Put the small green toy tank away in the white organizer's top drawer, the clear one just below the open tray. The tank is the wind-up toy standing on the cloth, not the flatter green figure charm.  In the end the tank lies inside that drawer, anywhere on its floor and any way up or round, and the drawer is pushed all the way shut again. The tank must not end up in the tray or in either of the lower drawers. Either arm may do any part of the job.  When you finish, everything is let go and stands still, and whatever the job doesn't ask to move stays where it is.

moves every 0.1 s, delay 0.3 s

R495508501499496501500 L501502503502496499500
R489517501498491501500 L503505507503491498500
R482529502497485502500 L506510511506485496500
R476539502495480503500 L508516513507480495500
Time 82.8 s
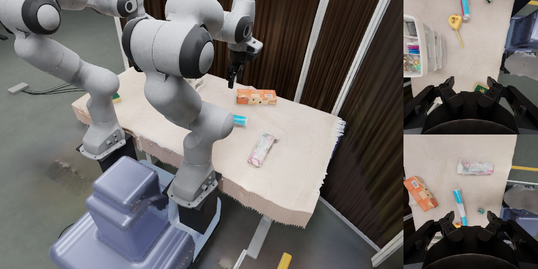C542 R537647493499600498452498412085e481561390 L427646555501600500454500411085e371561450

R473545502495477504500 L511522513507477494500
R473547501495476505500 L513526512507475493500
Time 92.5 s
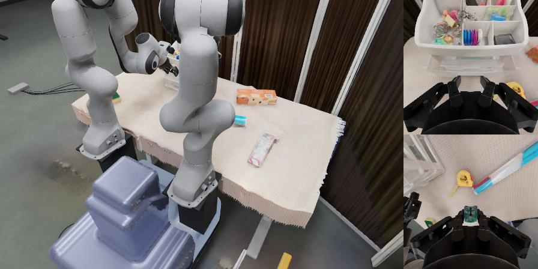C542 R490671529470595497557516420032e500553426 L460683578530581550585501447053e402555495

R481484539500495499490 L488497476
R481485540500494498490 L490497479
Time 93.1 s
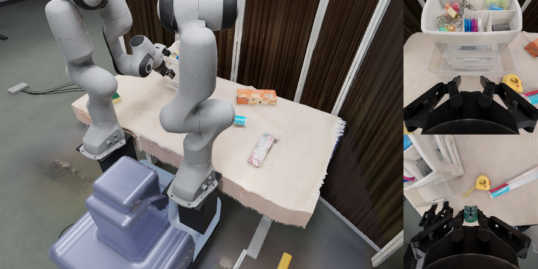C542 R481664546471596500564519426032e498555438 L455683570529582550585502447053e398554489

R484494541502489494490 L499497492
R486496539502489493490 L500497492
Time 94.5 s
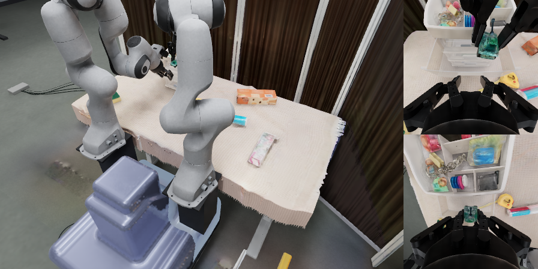C542 R465664574479598503581519445032e491563460 L454682567531581550585500447053e395554485

R504493503500498497490
R505493501499499497490 L500501501499500500495
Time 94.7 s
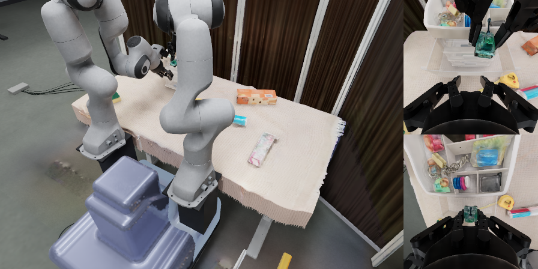C542 R465665576480598503583519447032e491564461 L454682567531581550585500447053e395554485

R506492500499499497490 L500501501499500500495
R507492499
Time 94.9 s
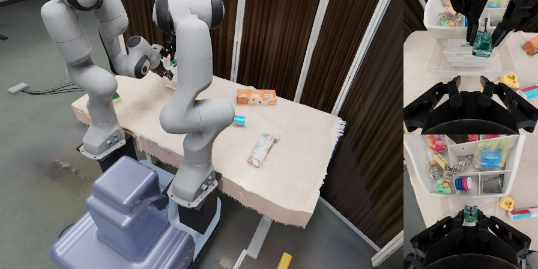C542 R464665577480598503583519447032e491564462 L454682567531581550585500447053e395554485

R507492499
R506493499 L500502500
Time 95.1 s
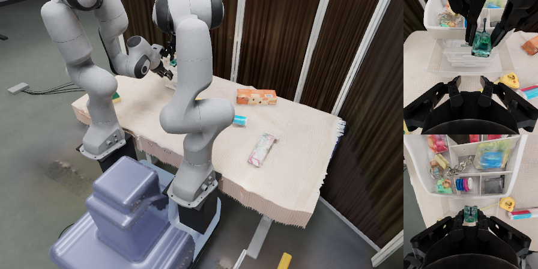C542 R464665577480598503583519448032e491565462 L454682567531581550585500447050e395553485

R505494499 L500502499
R503496498 L500502499
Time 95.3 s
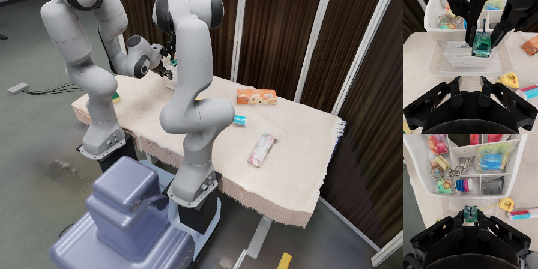C542 R465664577481598503584518448032e490565462 L454682567531581550584500446048e395553485

R501498498
R500499498
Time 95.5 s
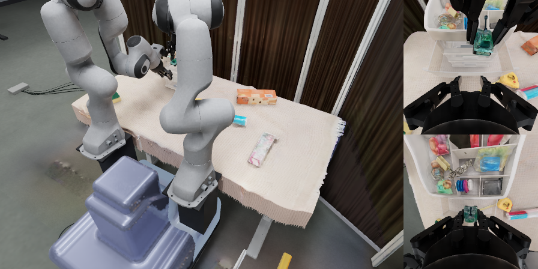C542 R465663577483598502585516449032e491565462 L454682567531581549584500447048e395553485

R499499498
R499499498
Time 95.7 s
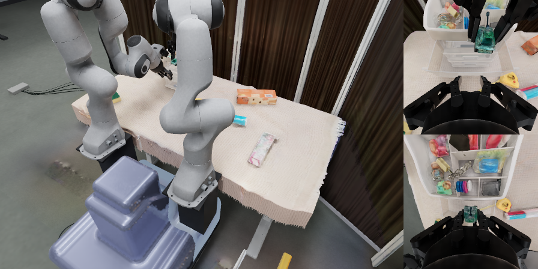C542 R466663577483598502584516449032e491565462 L454682567531582549585500447048e395553485

R500499498
R500499498
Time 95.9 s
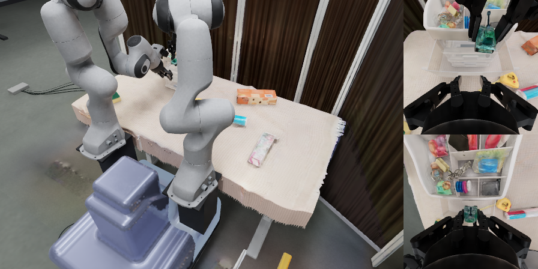C542 R466663577483598502584516448032e491565462 L454682567531582549585500447048e395553485

R501499498
R501500498
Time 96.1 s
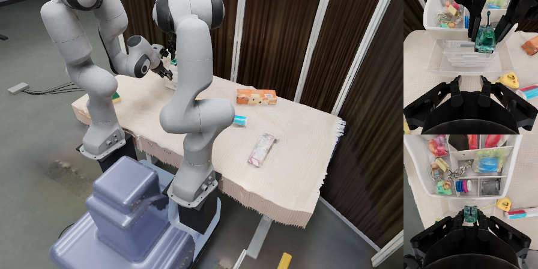C542 R466663577483598502584516448032e491565462 L454682567531582549585500447048e395553485

hold
R500501498
R500501498
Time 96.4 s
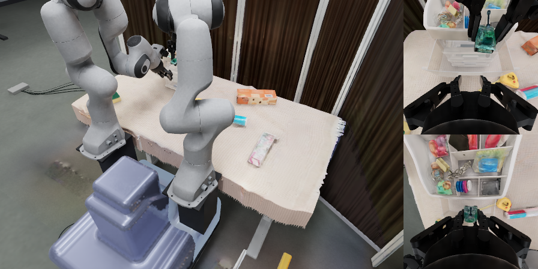C542 R466663577483598502584516448032e491565462 L454682567531582549585500447048e395553485

R500501498
hold
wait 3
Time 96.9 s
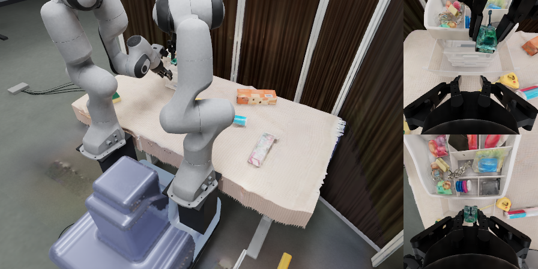C542 R466663577483598502584516448032e491564462 L453683567531582549585499448048e395553485

hold
hold
